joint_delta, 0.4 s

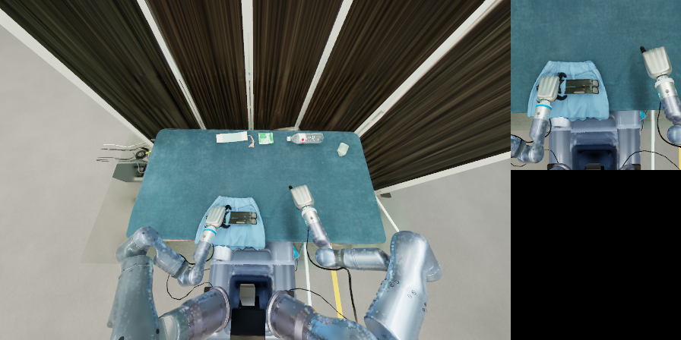R joints 42 -77 7 -119 -37 74 -68, 369 -207 105, 1 15 -99, 94 34 6, 89, tips -22 75 136, -30 152 139, -33 76 90, -45 76 72, -61 78 61. L joints -47 -104 10 -113 32 96 29, 268 131 30, -4 -50 -86, 100 -1 -4, 75, tips -3 81 132, 10 144 141, 18 76 89, 32 78 74, 50 79 67. Camera 227 -7 858, 36 1 -93, 3 -100 0

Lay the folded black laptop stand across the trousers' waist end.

R500500500500500500500507i500500500 L482547492435488499512507t500501499i500500500
